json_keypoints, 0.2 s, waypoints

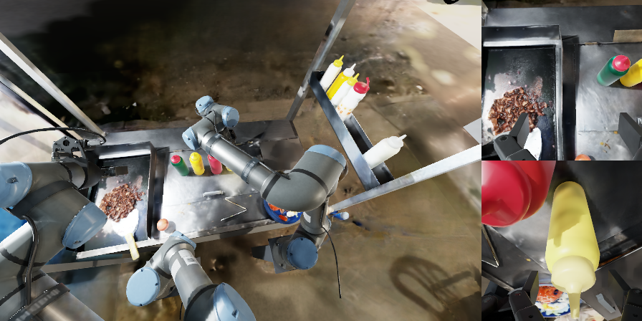R 530 -89 206, -26 -36 -89, 82 -57 -1, 70. L 374 365 420, 49 1 -87, -1 -100 -1, 88. Camera 67 3 982, 46 -15 -88, -17 -98 8
{"right": {"points": [560.9, -45.2, 313.2, 492.7, -62.9, 206.1, 566.6, -114.5, 205.5]}, "left": {"points": [314.4, 364.0, 524.1, 373.0, 310.9, 419.1, 374.4, 418.4, 420.5]}}

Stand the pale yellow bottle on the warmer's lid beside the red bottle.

{"right": {"points": [560.9, -45.2, 328.5, 485.8, -58.0, 221.5, 573.7, -119.3, 220.8]}}
